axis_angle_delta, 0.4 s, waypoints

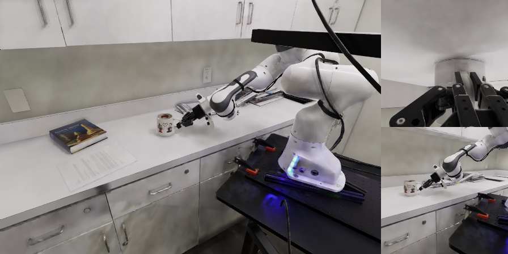R 617 13 44, 60 54 -59, -67 74 -1, 17. Camera -49 747 555, 55 -69 -47, -78 -62 0

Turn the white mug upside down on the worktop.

position: 0.6 0.8 4.9; rotation: -0.29 0.30 0.91 3.4; gripper: 0.0
